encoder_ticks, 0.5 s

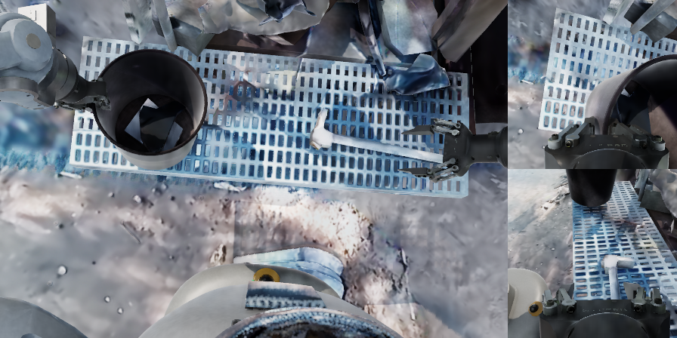R joints -51 29 5 88 22 4 -68, 386 -235 808, 7 76 -65, 100 -8 2, 70. L joints 105 38 -41 -109 -156 26 -26, 411 329 851, 12 -9 -99, 18 -98 11, 17. Camera 115 27 1706, 23 2 -97, 8 -100 0
1470,2373,2108,3053,2302,2090,1274,70,3239,2477,1583,812,272,2346,1751,17

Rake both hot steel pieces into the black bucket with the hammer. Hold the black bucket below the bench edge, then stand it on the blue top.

1476,2368,2098,3053,2305,2091,1279,70,3342,2502,1522,910,286,2364,1787,0
